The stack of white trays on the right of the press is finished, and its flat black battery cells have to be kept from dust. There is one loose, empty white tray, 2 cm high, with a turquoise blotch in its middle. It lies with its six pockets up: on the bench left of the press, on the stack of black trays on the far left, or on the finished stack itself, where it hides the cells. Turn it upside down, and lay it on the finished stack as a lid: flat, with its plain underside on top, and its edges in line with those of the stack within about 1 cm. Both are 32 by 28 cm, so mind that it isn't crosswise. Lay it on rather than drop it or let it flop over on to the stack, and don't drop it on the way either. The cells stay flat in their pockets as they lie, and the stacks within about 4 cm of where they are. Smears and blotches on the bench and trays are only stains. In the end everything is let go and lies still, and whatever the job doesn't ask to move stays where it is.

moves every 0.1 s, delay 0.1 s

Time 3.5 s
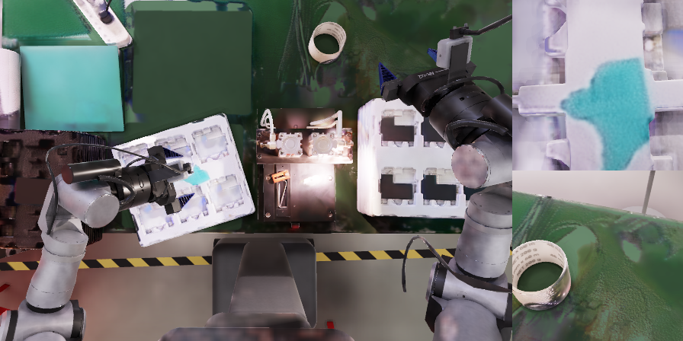C588 R580654318477556580596500527104e599635202 L458701256550585516530500405104e405637183

L499502499499500500460
L501500500500500500460
L500500500500500500460
L500500500500500500460
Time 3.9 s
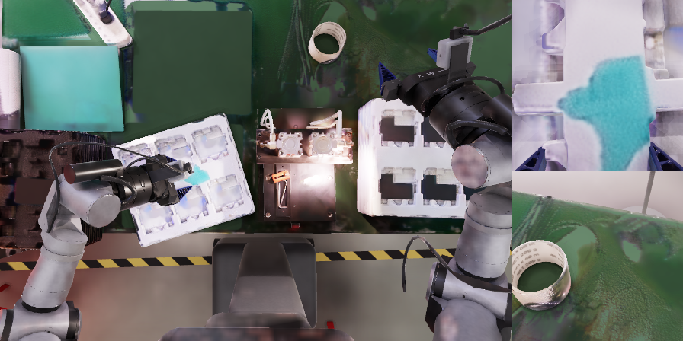C588 R580654318477556580596500527104e599635202 L458702256550585516530500405061e403636184

L500500500500500500460
L500500500500500500460
hold
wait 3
R500498496502499498460 L500494501
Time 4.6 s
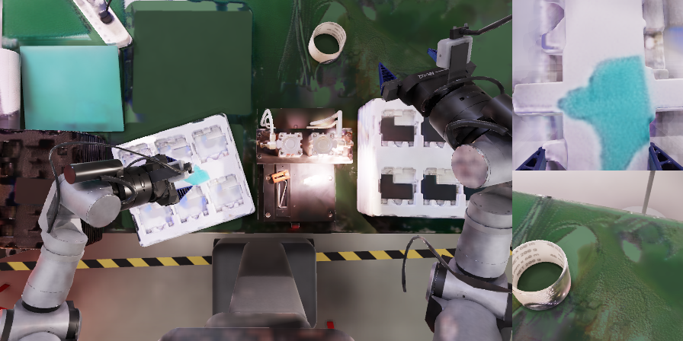C588 R580654318477556580596500527104e600635202 L458702256550585516530500405061e403636184

R500495492503498495460 L500488502
R501489482508495489464 L500471505
R501484474511493484483 L501458506
R501481465515492480493 L501445509e484481516
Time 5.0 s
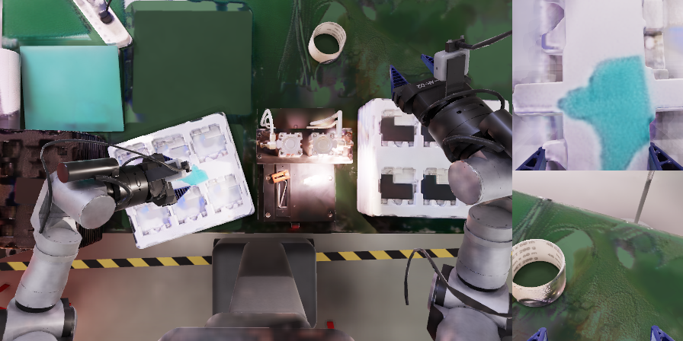C588 R580651313479551583594487532060e601636195 L458694256550585515531499405061e401633186

R500476461518491477500 L501440510e484478520
R499476456519492476500 L500437511
R498474455519492476500 L500437510
R493476451520491478500 L500437511
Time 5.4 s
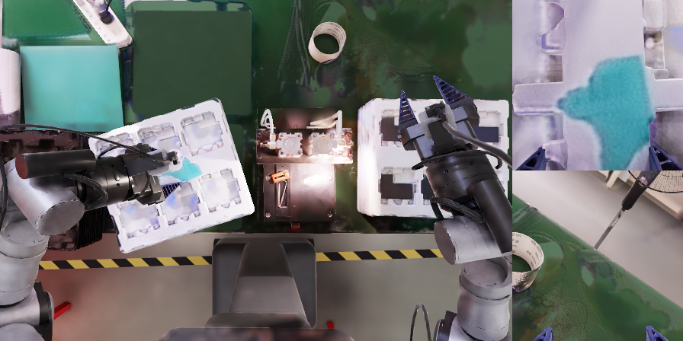C588 R580641297483534592579449534056e603636171 L458671259550585515531498405061e396625194

R490477449521490479500 L500437511
R482485449519487481500 L504438512
R474491452518483481500 L507439514502498500490e493458531
R464498453515481482500 L523451521502493500490e500460535
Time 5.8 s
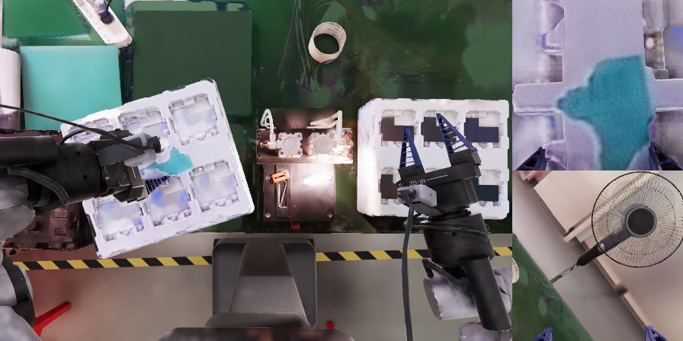C588 R574631278472510596553419524056e603624145 L459645263551585515531499405061e394615207

R458504454513480482500 L536464526501489501490
R452504459512479484500 L549481527500488500490
R450505463511479485500 L553490529501487500490
R452504476511482487500e505502507 L556495527500487500490e538486542
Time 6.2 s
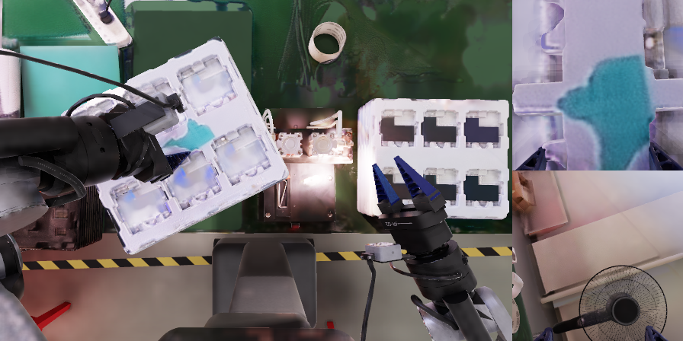C588 R556630260446500584524404516056e610607139 L474633274547585525547499412061e400604223

R454503488510486488500e501517511 L555495528500487501490e541483539
R464499499510491490500 L550496526500488501490
R469498502509492491500 L546496523500489500490
R480499503506495493500 L536497519500491500490
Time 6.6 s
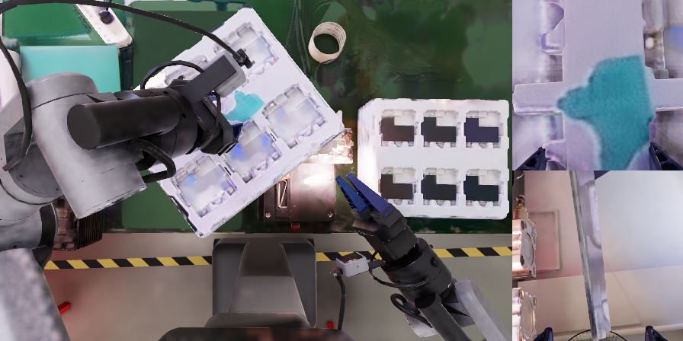C588 R539631255432499573506400504056e612610143 L496631285541585533563499422061e417600238

R487500502503497496500 L529498515500492501490
R494500501e496508500 L518498511500494501490e516486509
R497499500e494506497 L512499506e507487505
R501498501 L503499504
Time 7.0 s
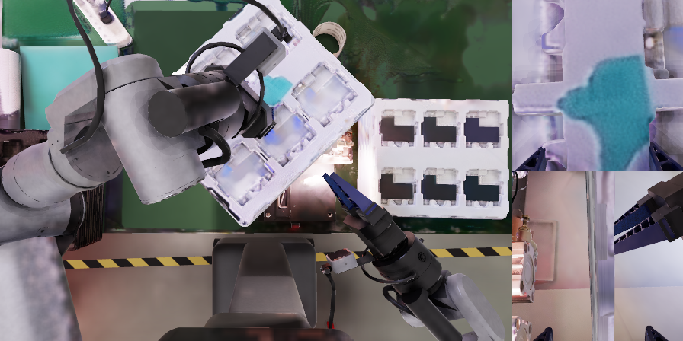C588 R534631256429500570501400501056e613613146 L506630291538585537570500429061e428596243

hold
hold
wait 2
R494500505500500500491
R489500511500500500491
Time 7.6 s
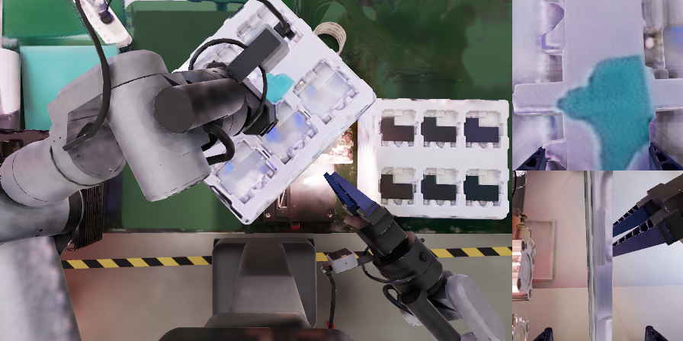C588 R534631256429500570500400501054e612615147 L507630292537585537570500429061e428595244

R481499517501500500494
R476499522
R480499518
R486499512
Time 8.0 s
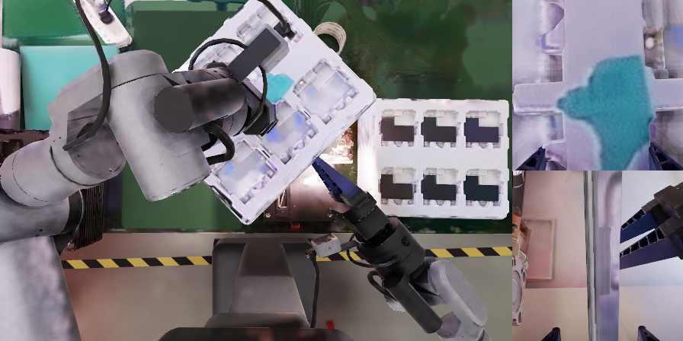C588 R527631263429500571500400500047e612621155 L507630292537585537571500429061e428595244

R494501506500501500460
R498500502500501500460
R500500500500500500466
R500501500500500500485
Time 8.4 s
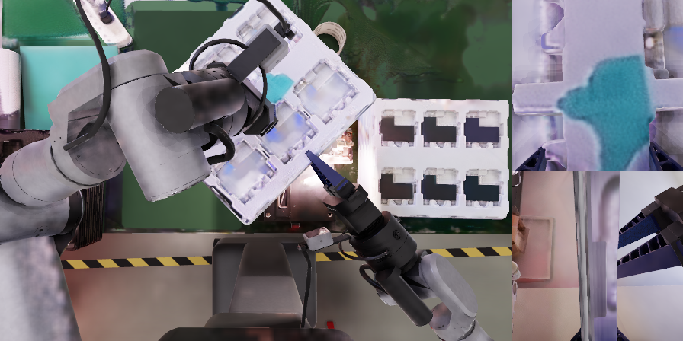C588 R525631265430499571500400500016e611625158 L507630291537585537571500429061e428595244

R500501500500500500485
R500501500500500500485
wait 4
L500500500500499500526
L500500500500499500526
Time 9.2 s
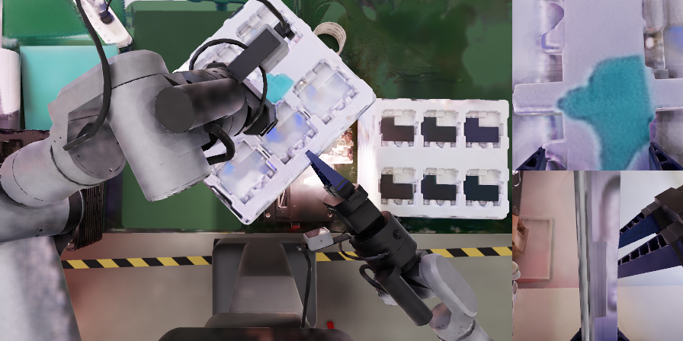C588 R525631265430499571501400500016e611625158 L507630291537585537571500429062e428595244

L500500500501500500523
L500500500501500500505
hold
hold
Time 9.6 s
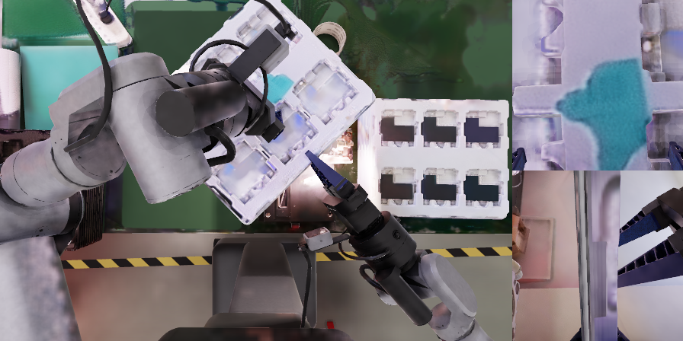C588 R525631265430500571500400500016e611625158 L507630291538585537571500429086e428595244

hold
L498495499
L497489498
L493475495
L488465494501499499500
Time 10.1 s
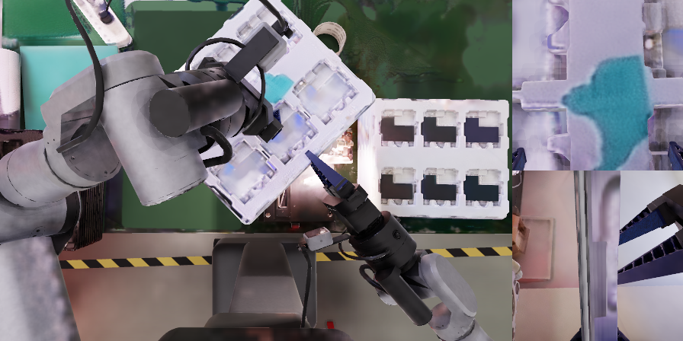C588 R525631265430500571500400500016e611624158 L505627291537585537571500430086e426593243

R505499499499501501490 L469471499504494497500e469481490
R511499499498503502490 L452484502505490496500e452490479
R526497498496506506490 L447496503505489497500
R538496498495509508490 L454499502505491496500
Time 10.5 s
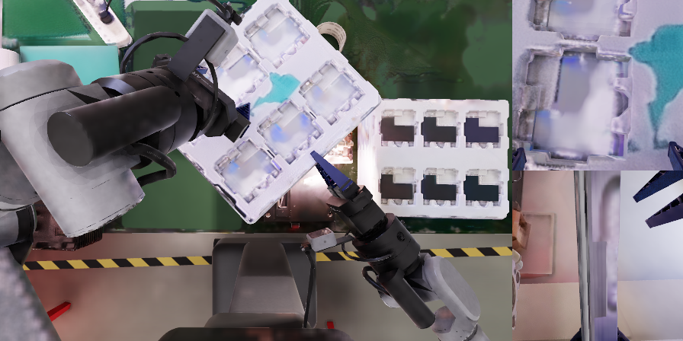C588 R528630265432499573503400502016e610623154 L491618291536582545578500438086e415588238

R552496497493513510490 L463500502504492497500
R560494496491514512490 L470500502503493497500
R565495495490514516490 L481500501502496498500
R565495495490514519490 L487501501
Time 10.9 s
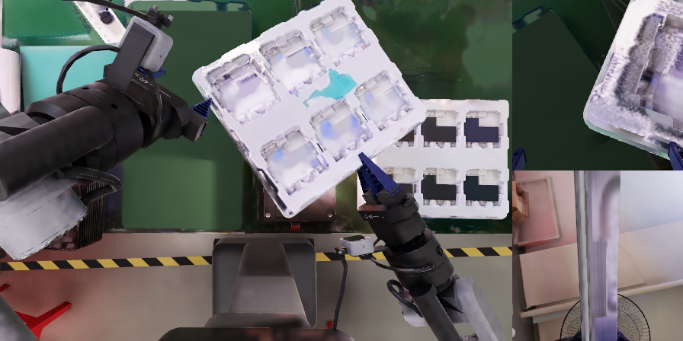C588 R550628264446498584521403511016e607616141 L476617292534577553584500446086e402589229

R562499495489513523490 L496500500
R557500494490511526490
R552502494491509528490
R548503494491507529490
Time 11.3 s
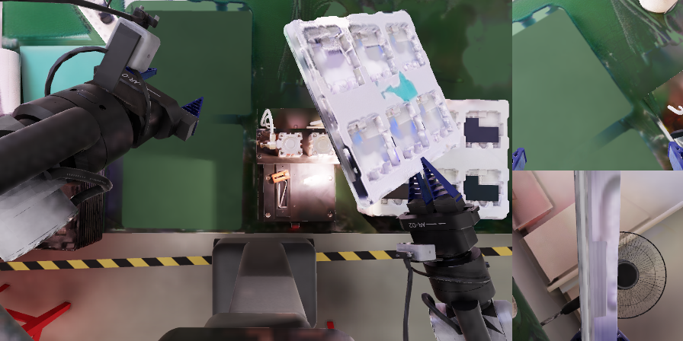C588 R574627262462495592556419518016e604608132 L474618292533577554585500448086e400589227

R545503494491506529490
R545503494491507529490
R545503493491507529490
R545502493491507529490
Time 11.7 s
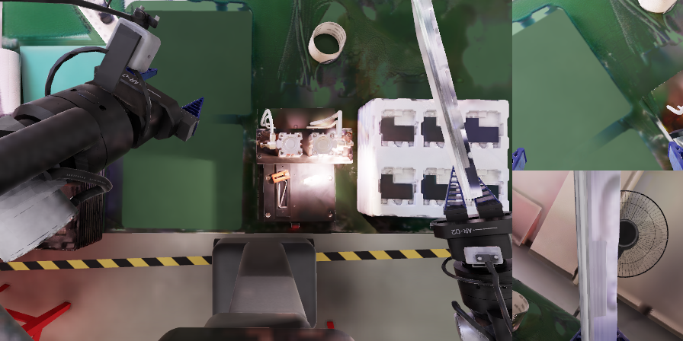C588 R592627260474493596586454520016e606600130 L474618292534577554585500447086e400589227

R543503493491507529490
R541503492492506529490
R534504489493505530490
R528505486494505530490
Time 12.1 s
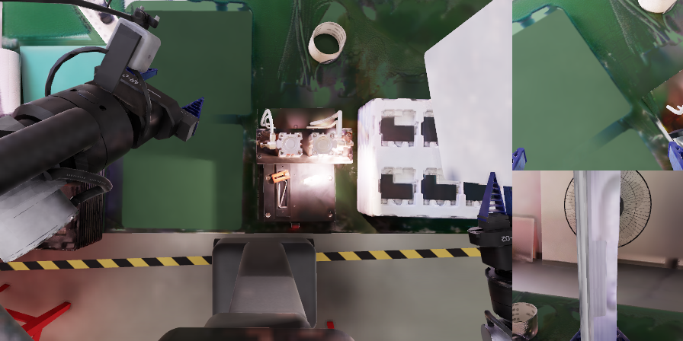C588 R609628257485496599599498515016e610589132 L474618292534577554585500447086e400589227

R520507483495505530490
R515507480496505530490
R509509478497504531490
R506510476498504532490
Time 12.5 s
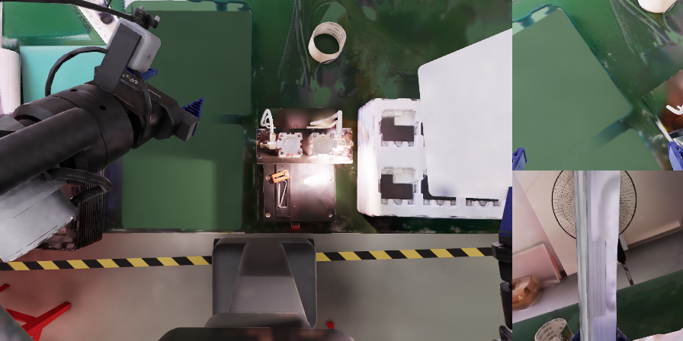C588 R616630250492498600590543508016e611581133 L474618292534577554585500447086e400589227

R505511476498505532490e496493497
R505511476498505531490e496493497
R503515476498504531490
R501521477498503532490
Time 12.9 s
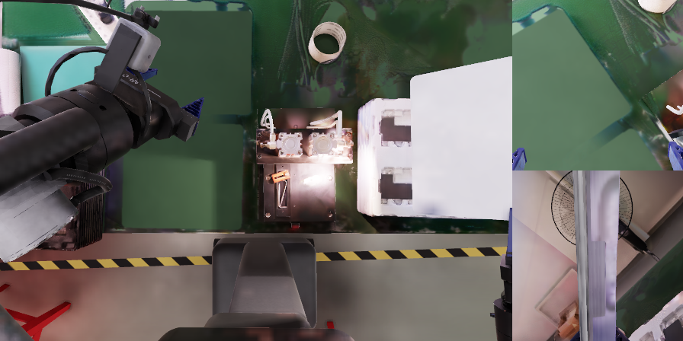C588 R618634241499498600561579502016e611579132 L474618292534577554585500447086e400589227

R498531478499502532490
R495538480500501531490
R492543484500500527490
R492543487500500523490
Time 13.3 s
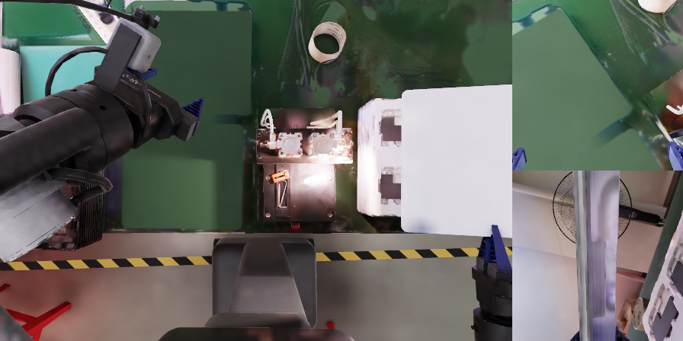C588 R616646232502500600520598500016e612585134 L474618292534577554585500447086e400589227

R492538493500500514490
R493534497500500507490
R495523500501500504490
R497515500
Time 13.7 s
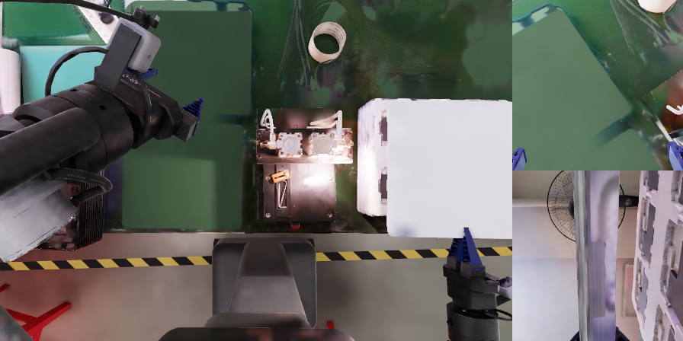C588 R613661229502501600501600499016e611598135 L474618292534577554585500447086e400589227

R499506500
R500502500
hold
hold
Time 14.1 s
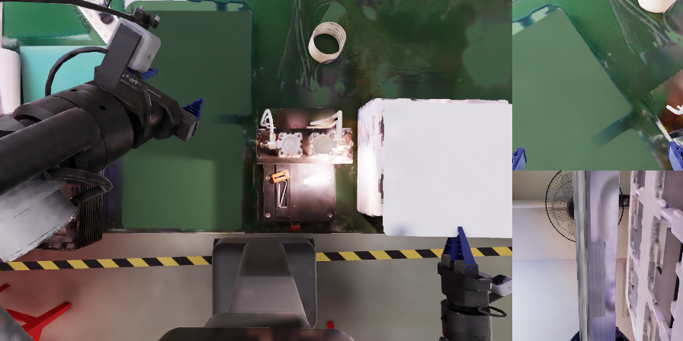C588 R613664229502500600500600500016e610602136 L474618292534577554585500447086e400589227

R499506500
R498512499
R497517499499500501490
R497518499
R498517499
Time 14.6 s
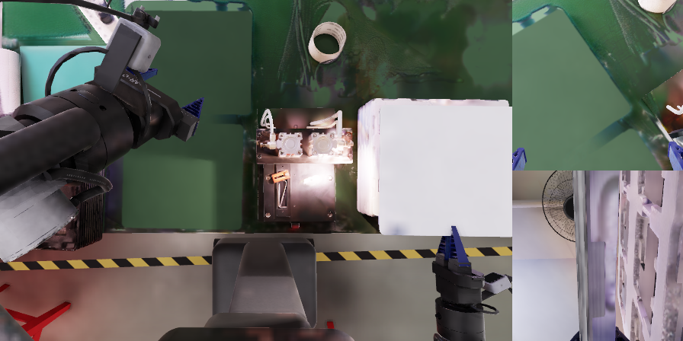C588 R612669229502501600500600499016e609606136 L474618292534577554585500447086e400589227

R500515499
R501512500
R500510501
R500505501500500500519
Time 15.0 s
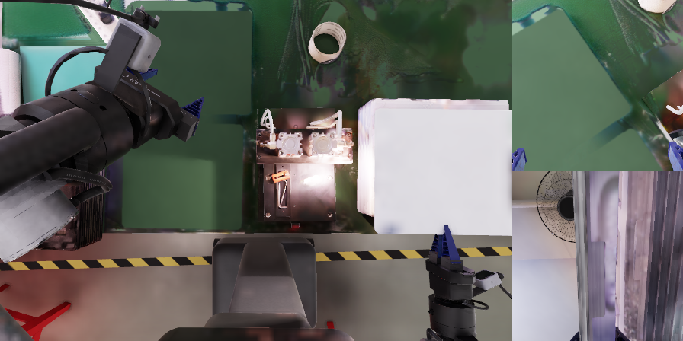C588 R611674228502501600499600499016e608611137 L474618292534577554585500447086e400589227

R500502500500500500519
R500500500500500500514
R500500500
hold
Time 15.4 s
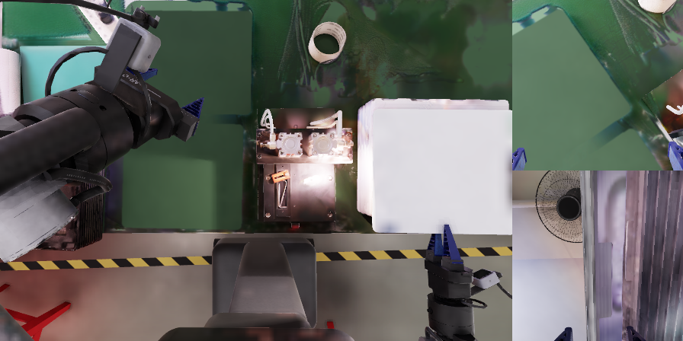C588 R611675228502501600500600499033e607612138 L474618292534577554585500447086e400589227

hold
hold
R500500498500500495540
R501500495499500491540
R502500489499500481530
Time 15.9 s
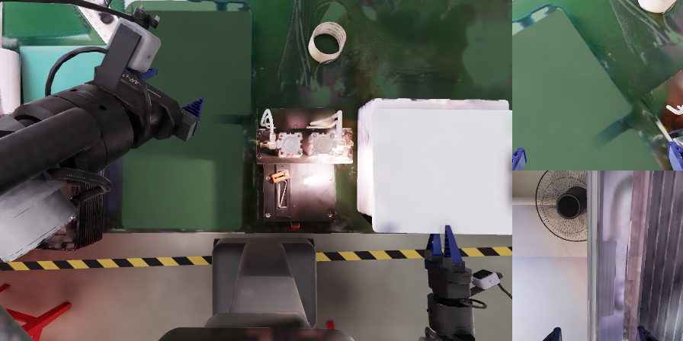C588 R611675228501501600504600499055e607612137 L474618292534577554585500447086e400589227

R502499484500500472511
R503499483500501462500
R504499483499501454500
R503499490498501451500
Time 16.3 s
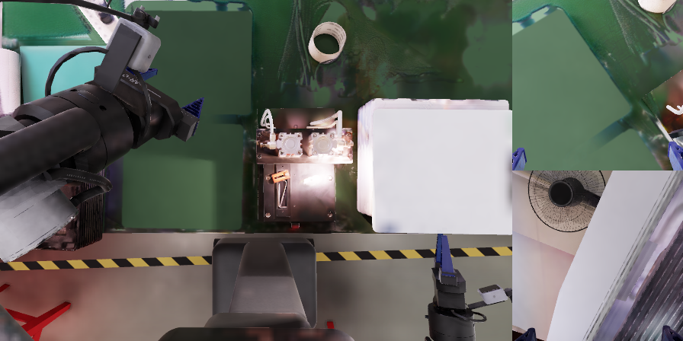C588 R612675222501500600550587499075e603610133 L474618292534577554585500447086e400589227

R502499496498501450500
R501498500499500454500
R502499500499500459500
R502499499500500467500e480507491
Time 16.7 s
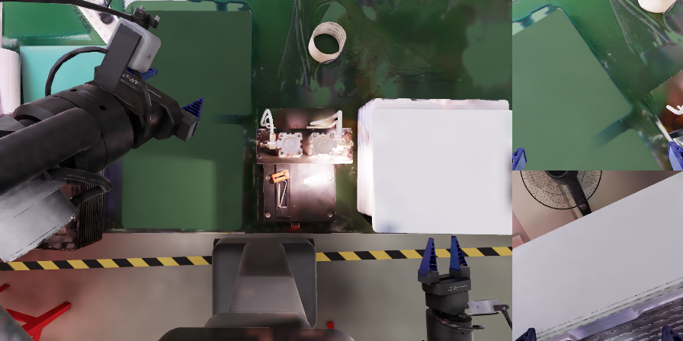C588 R612675221501500600594534499075e596610127 L474618292534577554585500447086e400589227

R502499499500501473500e482507492
R504500506499501483500
R502499513499500493500
R501498518
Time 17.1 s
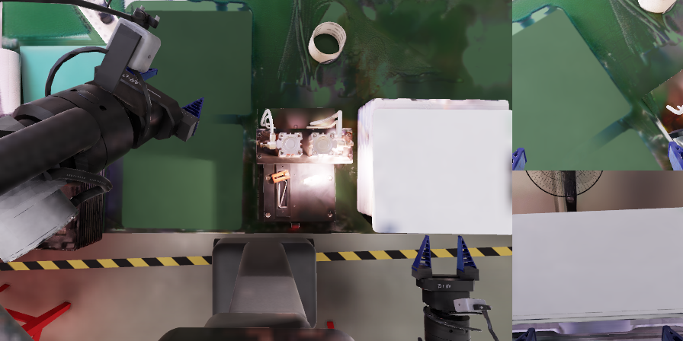C588 R612675222502501600600502498075e591613125 L474618292534577554585500447086e400589227

R501499520
R501499518
R501498514
R501498508
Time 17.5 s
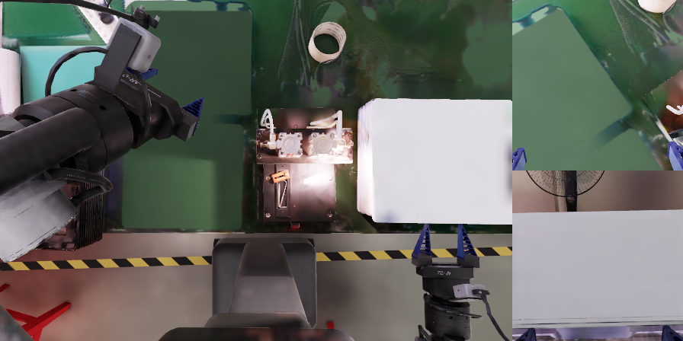C588 R612675229501501600600501499075e592615126 L474618292534577554585500447086e400589227

R501499503
hold
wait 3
R501498496
R501496491
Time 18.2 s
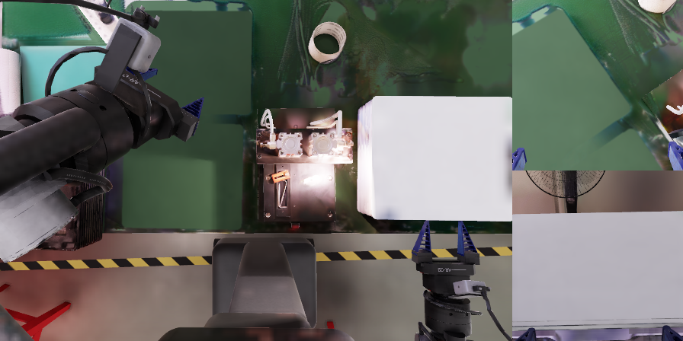C588 R612674230501500600600500499075e592614126 L474618292534577554585500447086e400589227

R500492479
R500488472
R500489471
R499490475
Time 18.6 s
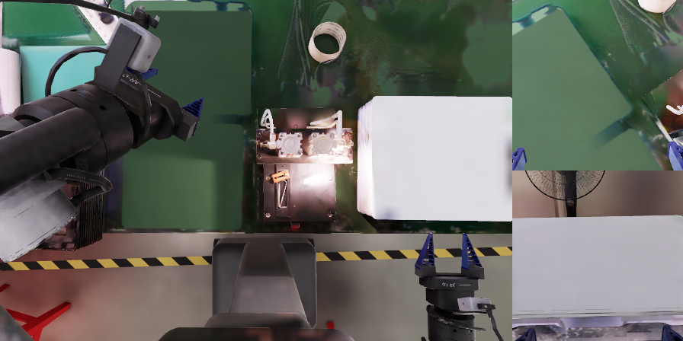C588 R612671222502500600600500498075e591610123 L474618292534577554585500447086e400589227

R499493482
R499496488
R499498495
R499500498
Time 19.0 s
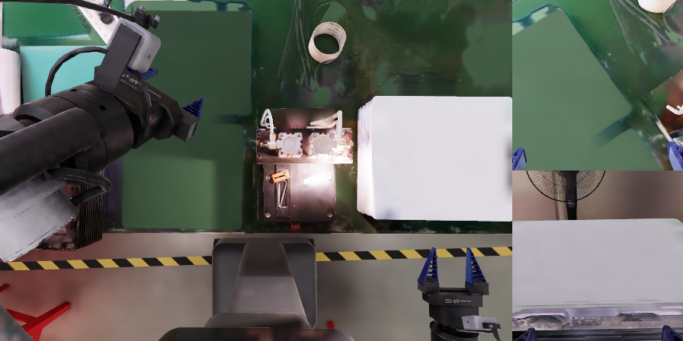C588 R612668216502500600600500498075e590606121 L474618292534577554585500447086e400589227

R500500499
hold
hold
hold
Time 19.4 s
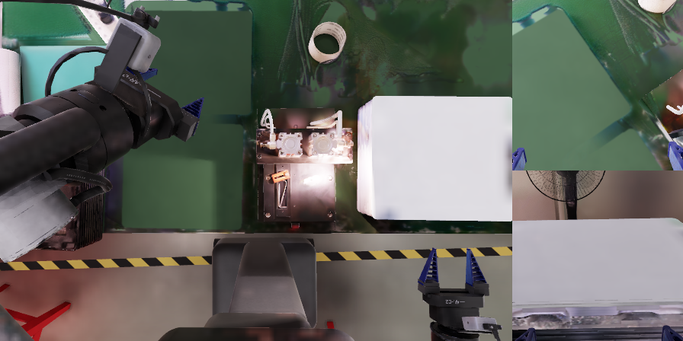C588 R612668215502500600600500498075e590606121 L474618292534577554585500447086e400589227

hold
hold
hold
hold
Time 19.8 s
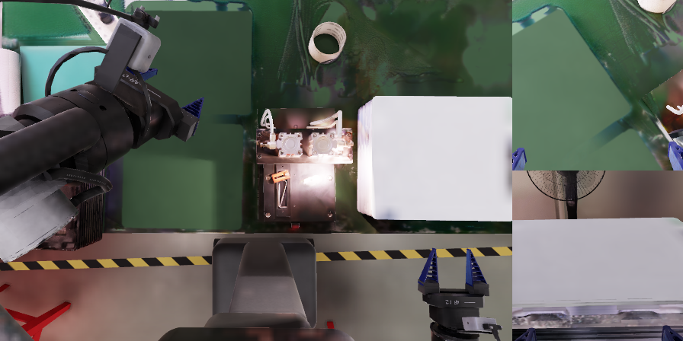C588 R612668215502500600600500498075e590606121 L474618292534577554585500447086e400589227

hold
hold
hold
hold
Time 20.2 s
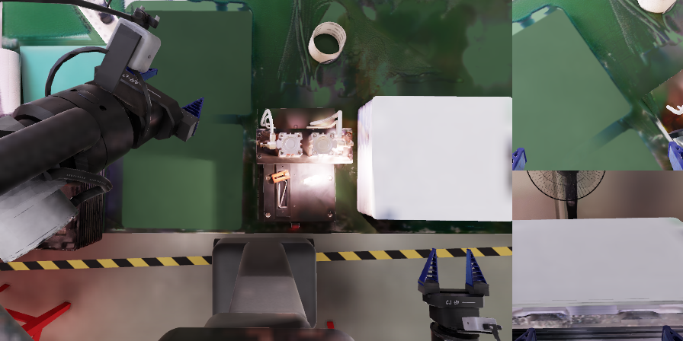C588 R612668215502500600600500498075e590606121 L474618292534577554585500447086e400589227

done
